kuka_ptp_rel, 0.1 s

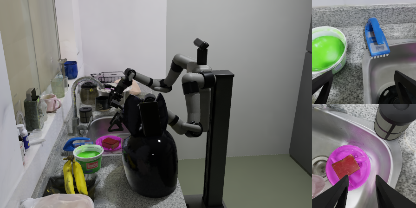R joints -18 29 -4 -119 40 81 0, 591 -180 121, 57 24 -78, 38 -93 -1, 36. L joints 1 26 22 -137 35 76 -1, 565 298 171, 83 -6 -55, -7 -100 0, 85. Torso joints 652. Base. Camera 479 1762 821, -9 -93 -34, -99 10 0

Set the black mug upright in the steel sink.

R: PTP_REL {A1 -1.25, A2 -0.35, A3 0.97, A4 2.79, A5 -0.13, A6 -0.06, A7 0.12}
R: GRIP(37.9)
L: GRIP(85.2)
